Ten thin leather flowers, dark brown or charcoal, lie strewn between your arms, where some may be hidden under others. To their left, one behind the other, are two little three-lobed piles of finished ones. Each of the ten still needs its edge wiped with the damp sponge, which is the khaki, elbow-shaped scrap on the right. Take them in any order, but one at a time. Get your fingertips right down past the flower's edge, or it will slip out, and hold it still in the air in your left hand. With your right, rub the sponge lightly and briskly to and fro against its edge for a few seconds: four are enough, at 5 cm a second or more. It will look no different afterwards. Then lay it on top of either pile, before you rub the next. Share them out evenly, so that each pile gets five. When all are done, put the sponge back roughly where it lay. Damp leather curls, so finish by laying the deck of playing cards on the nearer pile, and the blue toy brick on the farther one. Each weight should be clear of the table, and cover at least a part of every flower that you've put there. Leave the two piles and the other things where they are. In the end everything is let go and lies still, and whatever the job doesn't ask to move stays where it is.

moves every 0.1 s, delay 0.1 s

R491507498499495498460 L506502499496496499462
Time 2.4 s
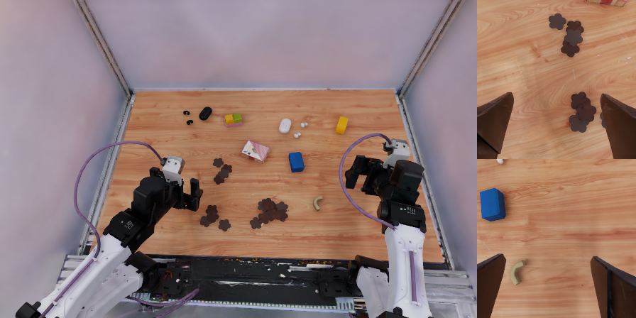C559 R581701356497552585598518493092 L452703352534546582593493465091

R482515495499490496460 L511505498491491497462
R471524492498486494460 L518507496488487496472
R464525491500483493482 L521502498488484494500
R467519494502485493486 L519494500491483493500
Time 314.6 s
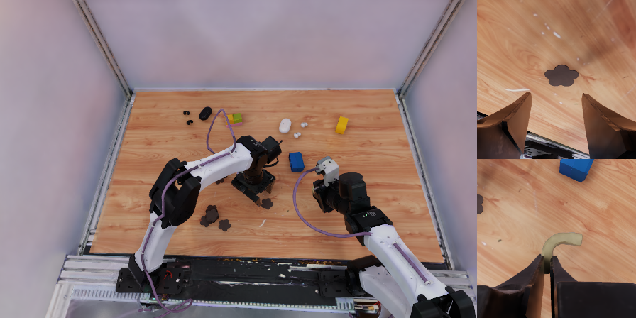C559 R549722350460559570587499550009 L507735354500600502566498575052

L509516499
L508514498
L508513497
L508513497
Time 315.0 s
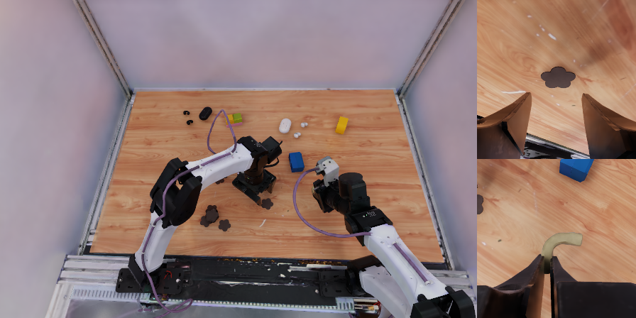C559 R549722350460559570587499550009 L508736355501600502566498576052

L506512497
L505508498
L503502499
hold
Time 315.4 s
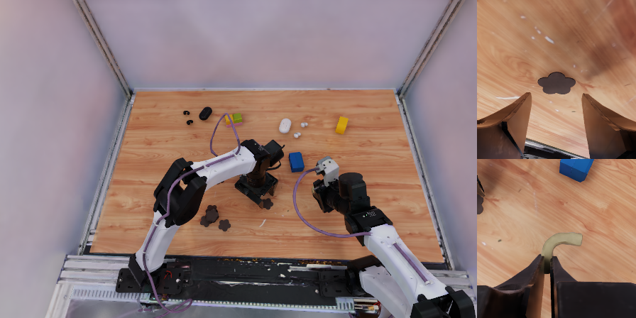C559 R549722350460559570587499550009 L509739354501600501566498576052

L500498500
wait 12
L499502499
L499505498
L499507499
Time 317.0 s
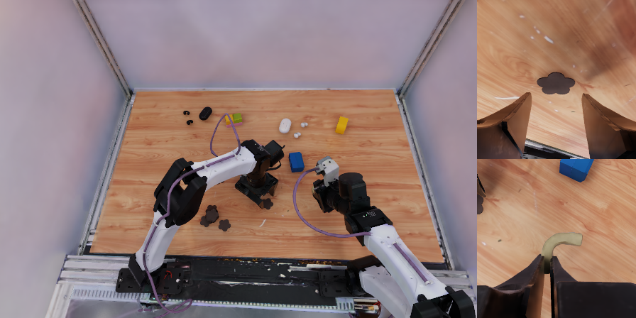C559 R549722350460559570587499550009 L509740353500600501565499576052

L501507501
L503505503
L503506503
L503505503
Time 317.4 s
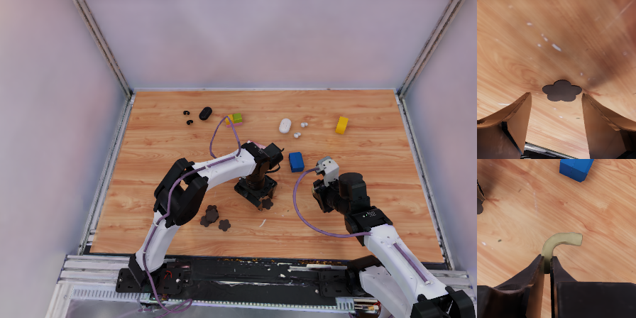C559 R549722350460559570587499550009 L508742353500600500565500576052

L503505503
L503505503
L502505503
L502505502
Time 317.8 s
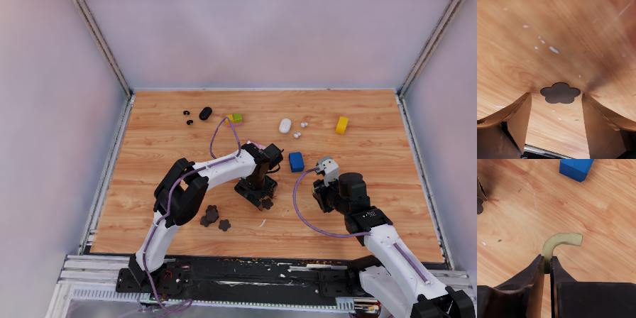C559 R549722350460559570587499550009 L509743353501600501565499576052

L501506502
L501505502
L501505502
L501505501
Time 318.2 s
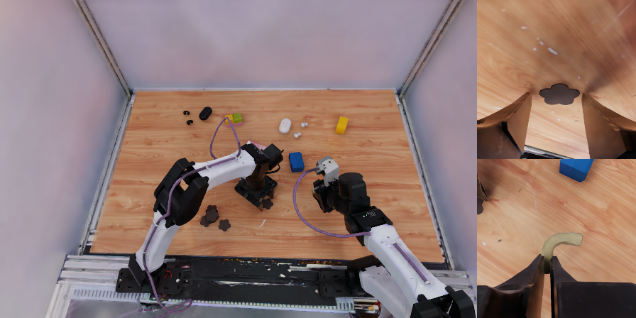C559 R549722350460559570587499550009 L509743353501600501565498576052

L501504501
L501504501
L500504501
L500503501
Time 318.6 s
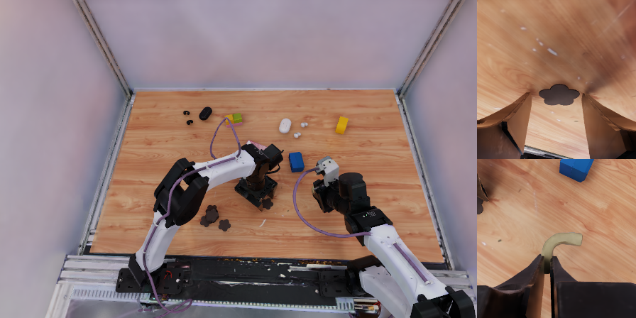C559 R549722350460559570587499550009 L509743353501600502565498576052

L500503500
L499503500
L499502500
L500502500
L500502500500501501475
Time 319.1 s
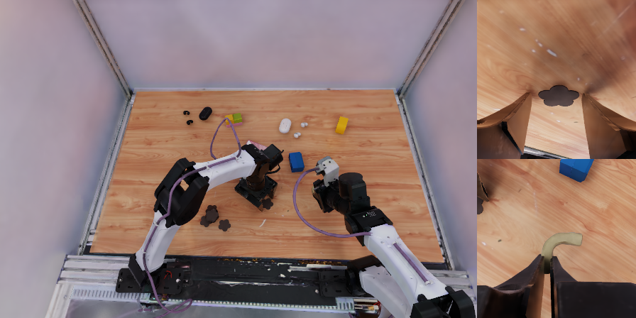C559 R549722350460559570587499550009 L509744353501600501565498576052

L499502500500501501475
L499502500500501501481
L500502501500500500488
L500502501500500500488
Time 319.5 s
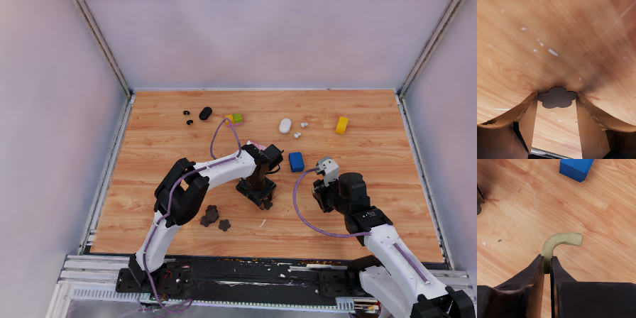C559 R549722350460559570587499550009 L509744353501600501566499576040

L500502501500500500488
R489502498500498500492 L500490500
R478503496500496500492 L500478500
R465506493501495500492 L500471501
R459509491500496500492 L501465502
R464511493500499500492 L500467500
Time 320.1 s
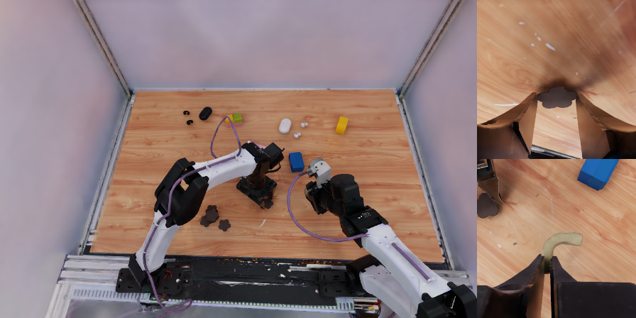C559 R540721349455558568583499556009 L510741353501600501566498576040

R466513494499501500492 L491466506500503500490
R467514495499502500492 L484465512499504499490
R466513494500502499492 L481463518500505498490
R465511496501501500492 L478468521500505498490
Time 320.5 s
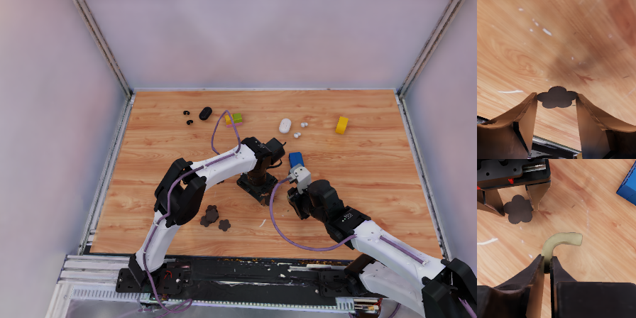C559 R526725345450560563578500562009 L509736355501600501568499573040

R467506500 L477474520499505498490
R469502504502502501492 L480478516499505498490
R473500505503502501492 L484480512499505497490
R483499505503503501492 L490483508499504497490
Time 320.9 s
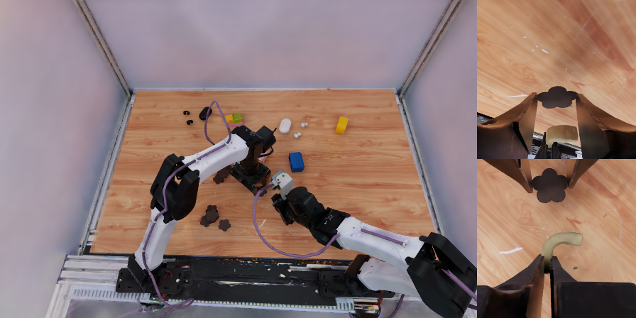C559 R516727343449560561577500564009 L503733361501600500571499571040

R487500506502502501492 L493484504499502497490
R490501507 L497485503
R489501509 L498486502
R489502507501500500492 L498486502
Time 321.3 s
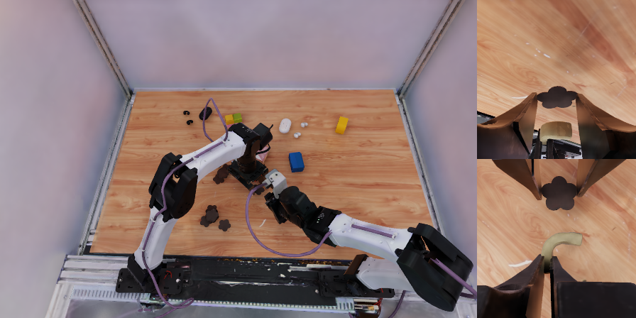C559 R512727344448559562577500564009 L502732362502600499572499569040

R490502506 L497486502
R491503505 L497487503
R490503504501499499492 L498489502
R491503503 L499490501
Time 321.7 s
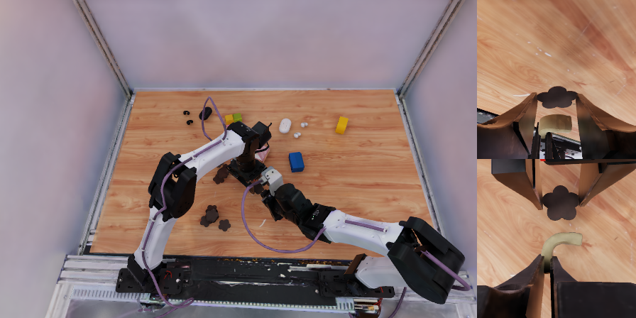C559 R509727347448558562577500564009 L501731362502600498572500569040

R493502501 L501491500
R496502500 L502492500
R498503500 L502493501
R499504499 L502493501
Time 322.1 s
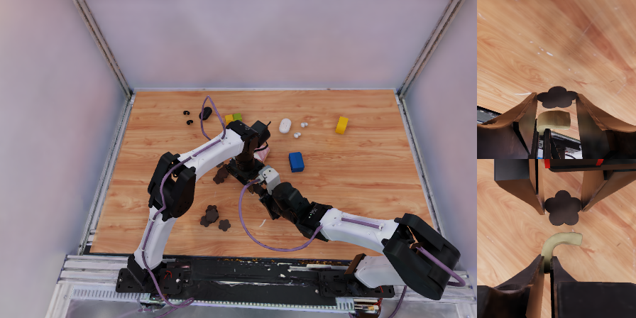C559 R508727347447558562577500564009 L501730362503600498572500570040

R499504499 L501495501
R499504499 L501498500
R500502500
R501501501 L501502500
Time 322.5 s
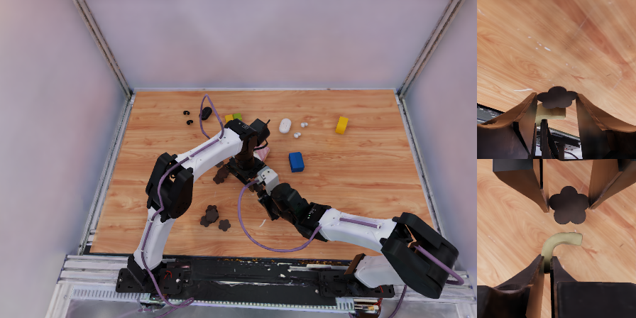C559 R507728347447558562576500565009 L501728362504600499572498570040

L500503500
L500503500
L501503500
L501502500
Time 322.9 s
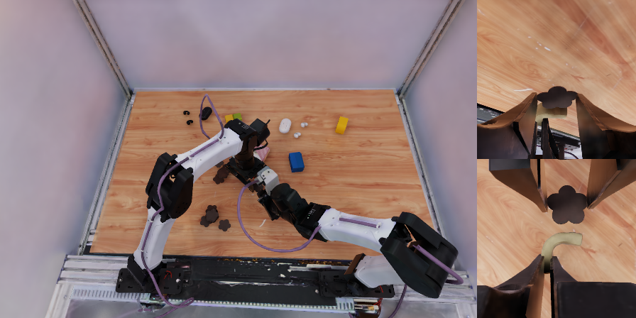C559 R507728347448558562577499564009 L501728362504600499572498570040

L501502500
L500502500
L500502500
L500502500
L500502500
L500502501
L500502501
L500502501
L500502500
L500502500
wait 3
R501500500 L504505495499502501490
L508507489499504502490
R496500495500498500492 L508507489499504502490
R492500490500496500492 L508507489499504502490
R501501500500500500492 L506507492499503502490
R514501514500506500492 L503507496
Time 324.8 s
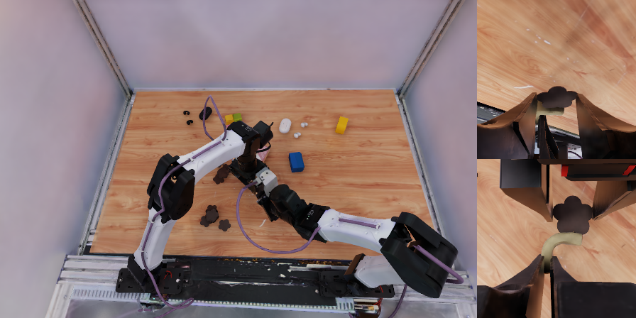C559 R506728346447558561575499566009 L503728360504600499574498568040

R512501512500505500492 L501507498
R504501504500501500492 L502507498
R493501492500496500492 L501507497
R488501486500494500492 L501506496
